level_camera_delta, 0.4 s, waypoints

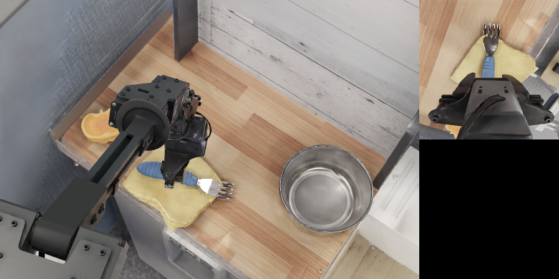R -40 767 321, -1 100 -6, -17 -7 -98, 35. Camera 839, 0 91 41, 100 0 0

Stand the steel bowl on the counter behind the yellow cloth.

R659490532487447499500
